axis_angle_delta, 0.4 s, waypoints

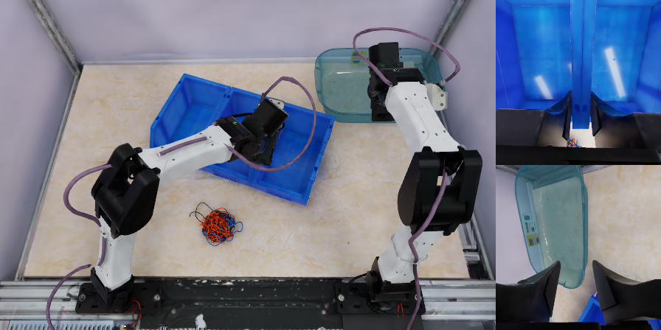R 445 -351 175, 41 -52 -75, -86 4 -51, 55. L 349 -35 90, 54 -21 -81, -36 -93 0, 26. Camera -163 -28 950, 49 3 -87, 0 -100 -3

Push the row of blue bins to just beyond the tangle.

right position: 0.0 0.0 0.0; gripper: 5.5
left position: 2.1 2.8 -0.2; rotation: 0.06 0.10 0.99 14.5; gripper: 0.0
